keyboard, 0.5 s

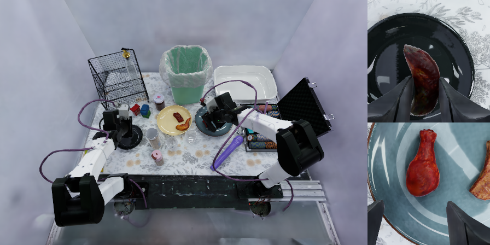R 136 774 437, -39 83 40, 70 -1 71, 58. L -296 764 400, -1 73 68, 100 2 -1, 22. Camera 848, -2 87 50, 100 2 0

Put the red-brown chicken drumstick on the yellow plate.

R> a2 f28 w2 k4 l2 L> x5
